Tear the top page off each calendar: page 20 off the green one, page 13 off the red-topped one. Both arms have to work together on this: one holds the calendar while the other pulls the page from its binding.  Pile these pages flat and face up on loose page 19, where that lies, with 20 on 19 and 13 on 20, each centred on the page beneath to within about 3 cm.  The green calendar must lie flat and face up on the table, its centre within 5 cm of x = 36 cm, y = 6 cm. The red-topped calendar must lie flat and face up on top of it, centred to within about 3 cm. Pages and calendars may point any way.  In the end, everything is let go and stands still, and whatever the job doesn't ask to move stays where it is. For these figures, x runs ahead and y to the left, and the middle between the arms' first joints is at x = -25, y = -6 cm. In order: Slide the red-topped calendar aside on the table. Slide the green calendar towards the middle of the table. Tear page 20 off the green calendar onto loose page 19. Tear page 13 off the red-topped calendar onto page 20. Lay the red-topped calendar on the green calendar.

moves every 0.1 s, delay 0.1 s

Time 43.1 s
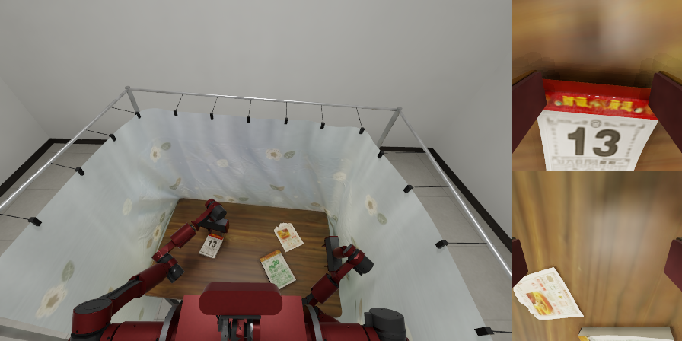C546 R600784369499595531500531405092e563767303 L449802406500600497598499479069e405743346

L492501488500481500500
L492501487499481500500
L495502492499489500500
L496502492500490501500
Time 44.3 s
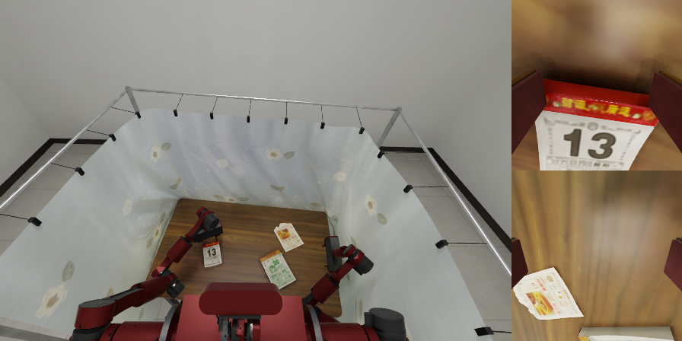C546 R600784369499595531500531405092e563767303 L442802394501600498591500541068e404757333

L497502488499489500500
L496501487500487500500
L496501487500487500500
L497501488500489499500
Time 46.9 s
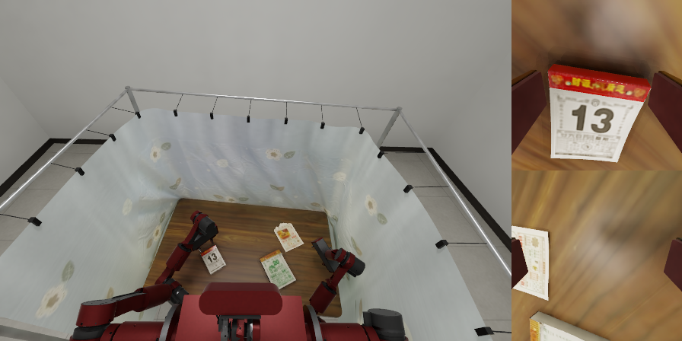C546 R589786372500591541562532428092e565772290 L439794384502600497574501567068e409761326

R464508498506463487500e505508469
R460508496506463487500e505507470
R455509492506462488500e506506468
R454509488506464490500e506505469
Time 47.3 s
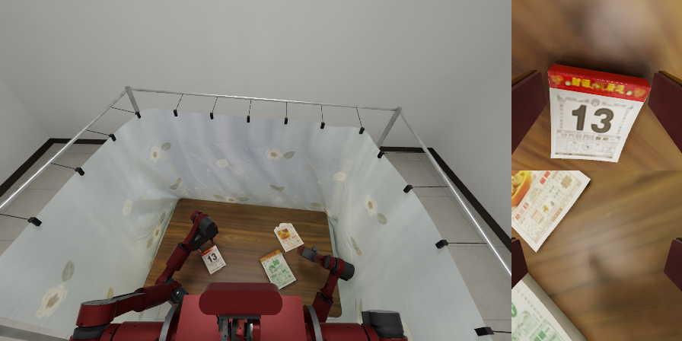C546 R575789372493588547593523470092e567775279 L439794384502600497574501567068e409761326

R453509485507464490500e506504468
R453509483507466491500e506503469
R455508481507470493500e505502472
R459506480506473495500e505501474
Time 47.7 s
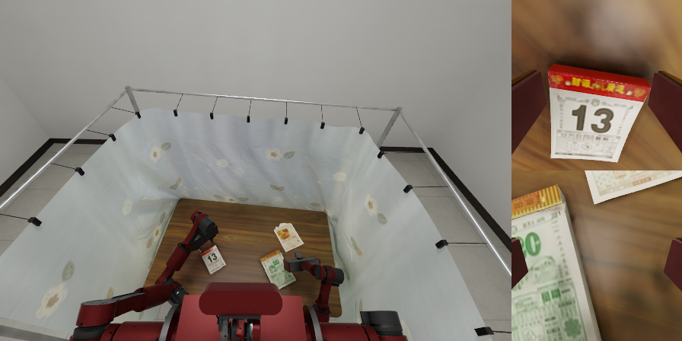C546 R555792366480584550597509523092e569777266 L439794384502600497574501567068e409761326

R464505480505477496500e504500479
R471504483505482497500e504500482
R479503486503487498500e503500486
R487502492502492499500e501500493
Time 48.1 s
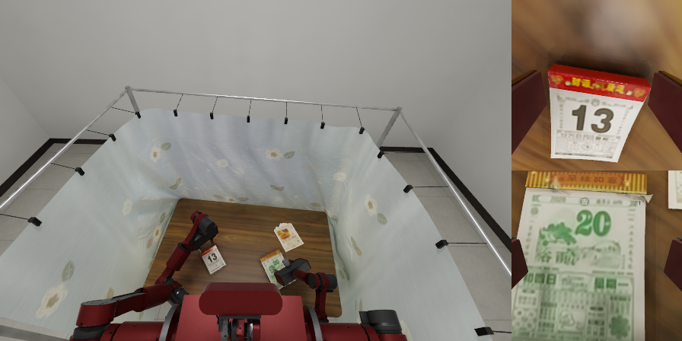C546 R540794357469582548584501554092e571777257 L439794384502600497574501567068e409761326

R494501497501497500500e500500497
R499500498
hold
hold
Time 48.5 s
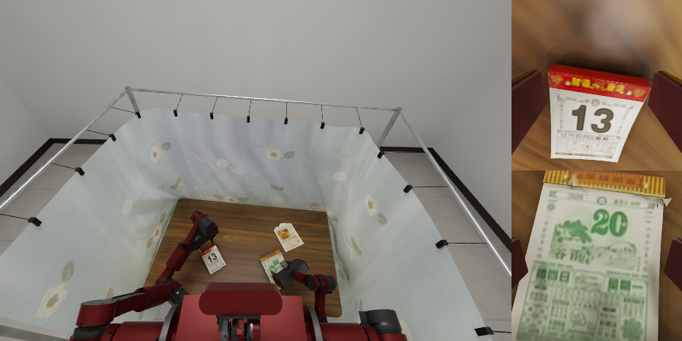C546 R539794357468582548583500556092e571777256 L439794384502600497574501567068e409761326

hold
R498506499500499500494
R499512499500499500494
R499515499
R499514498
R499511498
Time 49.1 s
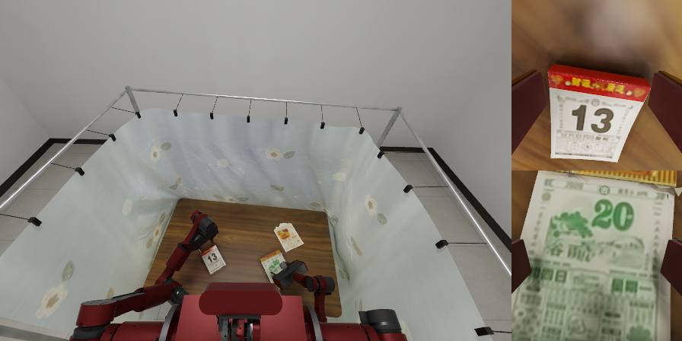C546 R539799357467581548583500556087e573777253 L439794384502600497574501567068e409761326

R500509499
R500508500
R495505504
R490502508
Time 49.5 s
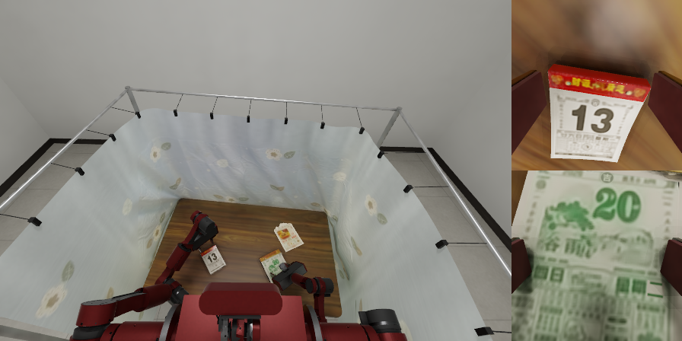C546 R538801358467581549582499557087e573777252 L439794384502600497574501567068e409761326

R490501509500499500500
R490501508
R489501509499499499500
R489501509
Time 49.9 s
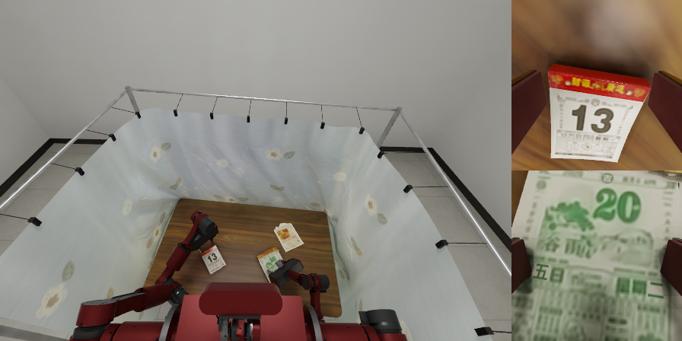C546 R534801361466581549582499557087e571777255 L439794384502600497574501567068e409761326

R490500509500498500500
R490500509
R490501509
R489501509
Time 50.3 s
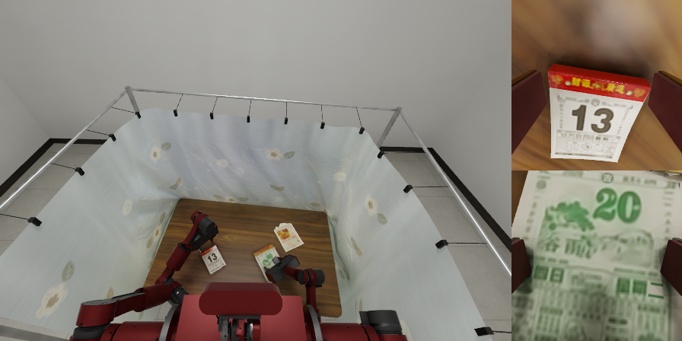C546 R529801366466581548581499559087e568776261 L439794384502600497574501567068e409761326

R489501508500499500500
R489501509
R489501509500499500500
R489500509
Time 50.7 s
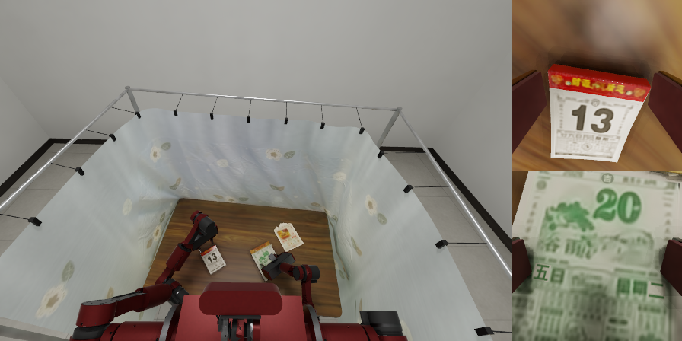C546 R524801369465581548580499560087e565776265 L439794384502600497574501567068e409761326

R490500509499499500500
R490501509
R490501509500499500500
R489500508
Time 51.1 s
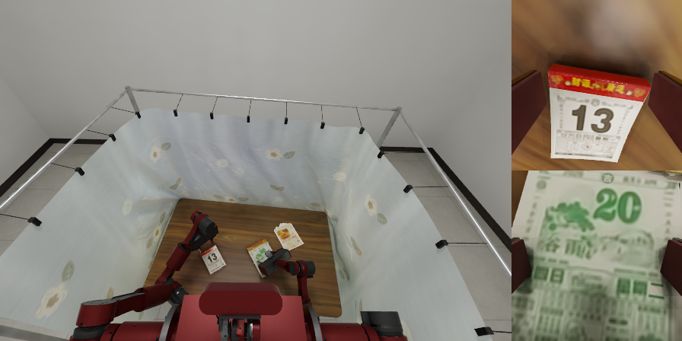C546 R520801373464581547579500561087e563775269 L439794384502600497574500567068e409761326

R489500509500499499500
R489501509
R490501509500499500500
R490500509
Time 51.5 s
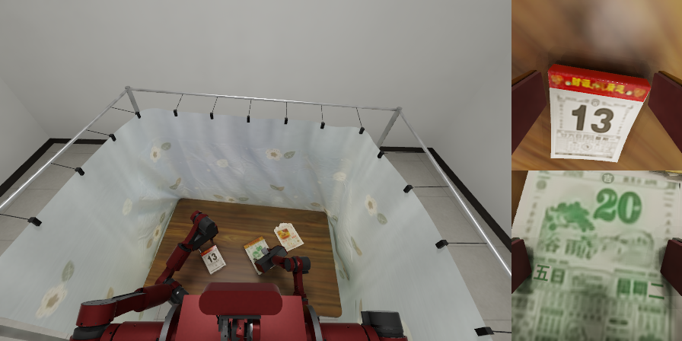C546 R515801377464581546579499562087e560774274 L439794384502600497574500567068e409761326

R489501509500498500500
R490501509
R490500509
R489500509
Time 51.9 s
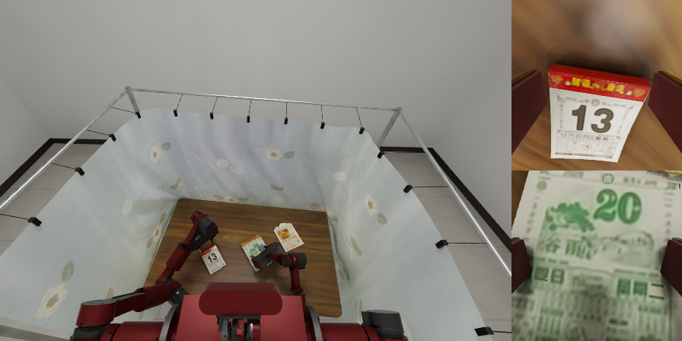C546 R511801381463581546578499563087e559773278 L439794384502600497574500567068e409761326

R489501509499499500500
R489500509
R489500509500499500500
R490501509
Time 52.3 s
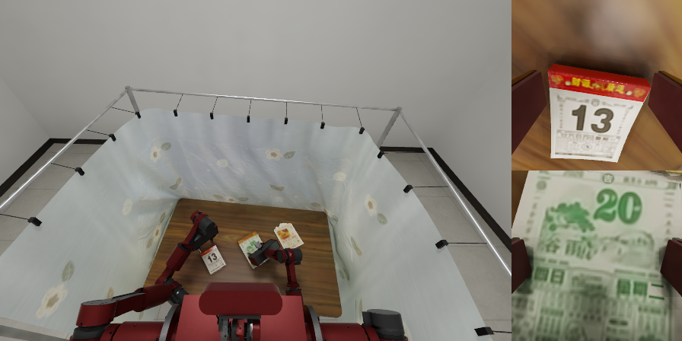C546 R506801385462581545577500564087e556772283 L439794384502600497574500567068e409761326

R490501509500499500500
R490500509
R490500509500499500500
R489500509
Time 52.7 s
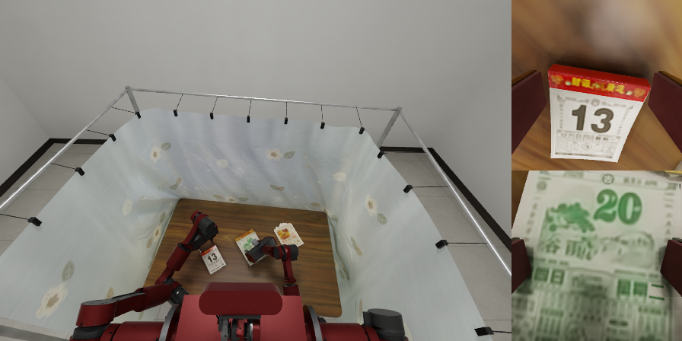C546 R502801389462581545576500565087e554770286 L439794384502600497574500567068e409761326

R489500509500499500500
R489501509
R489501509500499500500
R489500509
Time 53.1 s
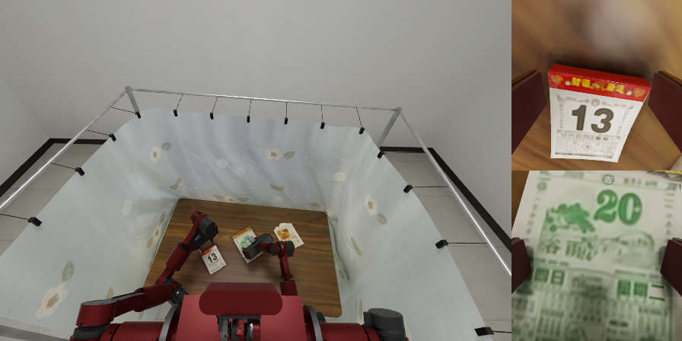C546 R498801393461581544575500566087e553768290 L439794384502600497574500567068e409761326

R490500509500499499500
R490500508
R490500508500499500500
R489501509
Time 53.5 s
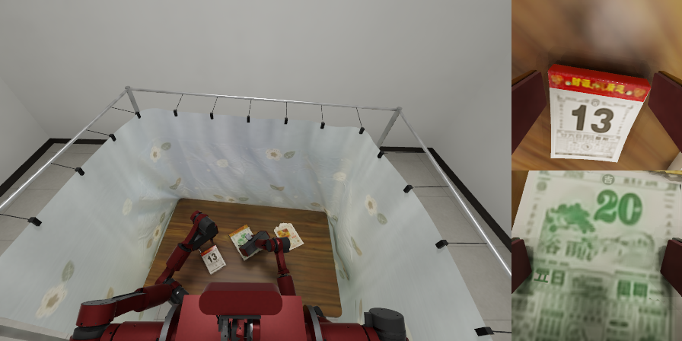C546 R493802396461581544574499567087e551766295 L439794384502600497574500567068e409761326

R489501509500498500500
R489500509
R490500510
R490500510
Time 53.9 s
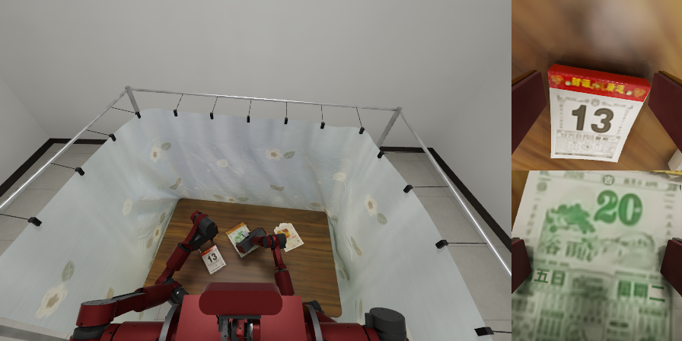C546 R489802400460581543573499568087e549764299 L439794384502600497574500567068e409761326

R490500509500499500500
R490500509
R490500509500499500500
R489501509
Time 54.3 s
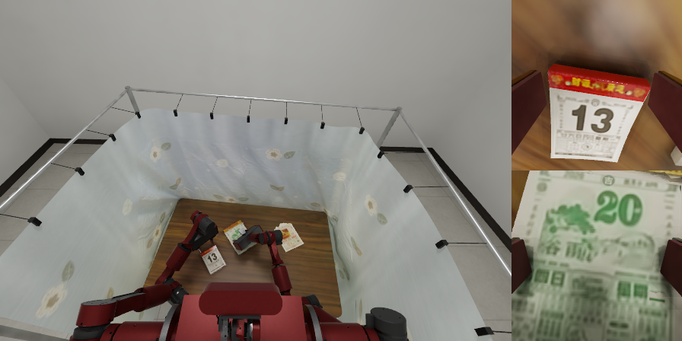C546 R484802404460581543572499569087e548761304 L439794384502600497574500567068e409761326

R489500509500498500500
R489500509
R490500510
R490500509
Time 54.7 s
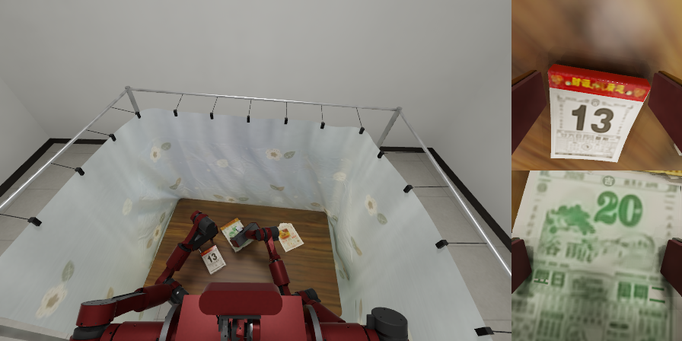C546 R479802408459581542571499571087e546757309 L439794384502600497574500567068e409761326

R489500509500499499500
R490501509
R490500509500499500500
R490500508
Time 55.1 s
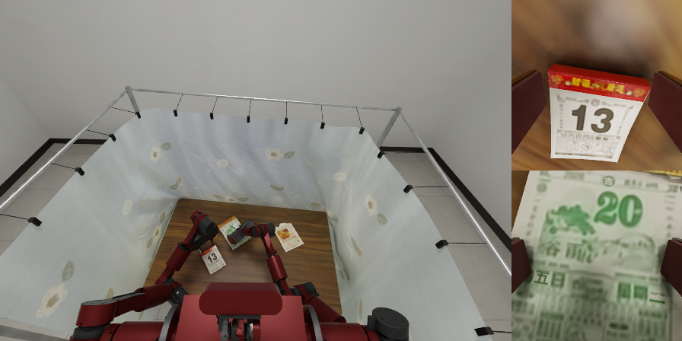C546 R475802412459581542570499571087e545754314 L439794384502600497574500567068e409761326

R491500508500499500500
R492500507
R494500506
R497497503
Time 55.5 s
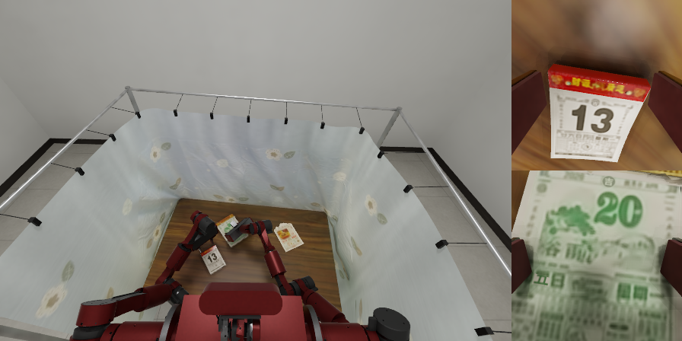C546 R472802415458581541570499572087e544751317 L439794384502600497574500567068e409761326

R499494500
R500490499
R500488500
R500486500
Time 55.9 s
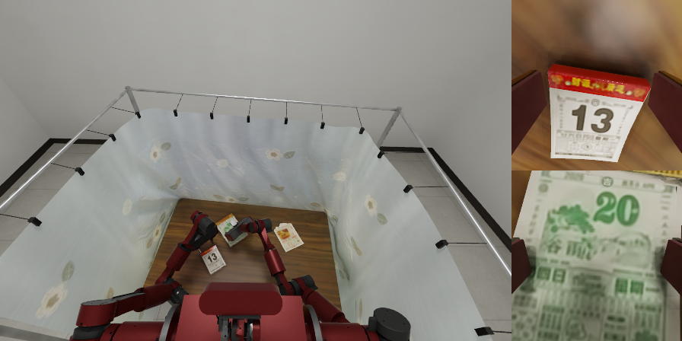C546 R472800415459582540569499572087e543750318 L439794384502600497574500567068e409761326

R500486500
R500486500
R500492500
R500498500
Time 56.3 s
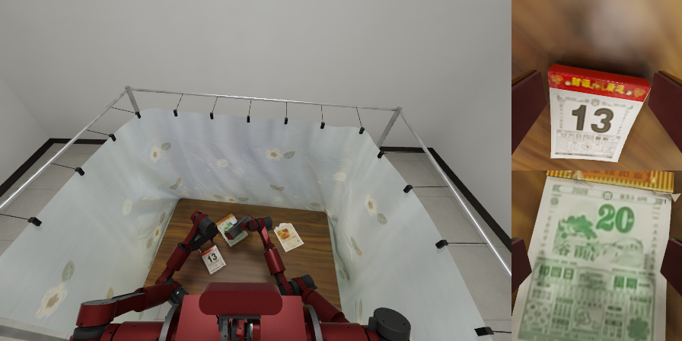C546 R472795414459582540569500572087e543749318 L439794384502600497574500567068e409761326

hold
hold
R501500501501498499500e501500501
R503499501503495498500e503502501
R505497501505492495500e505504500
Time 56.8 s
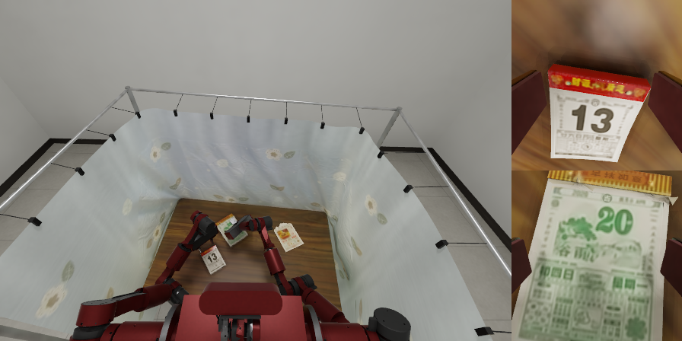C546 R472794415459582540568498573087e543749318 L439794384502600497574500567068e409761326

R508497502508489493500e507506500
R509496501511485491500e509509498
R511495500513482489500e511510497
R510495498513481487500e513511497
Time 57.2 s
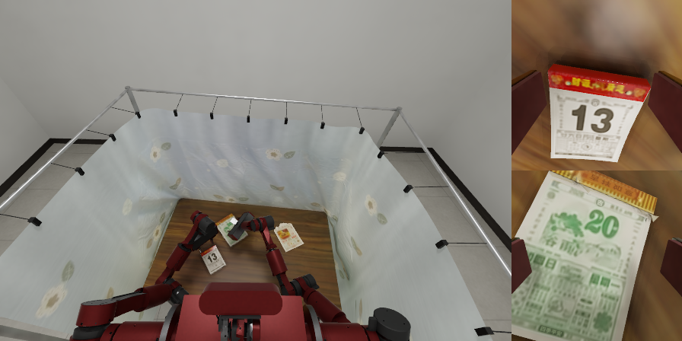C546 R476792416460580545548477584087e547752318 L439794384502600497574500567068e409761326

R510496496514479486500e514511498
R509496494515477486500e515512496
R508497491515477485500e515512496
R506498489514477485500e515511496
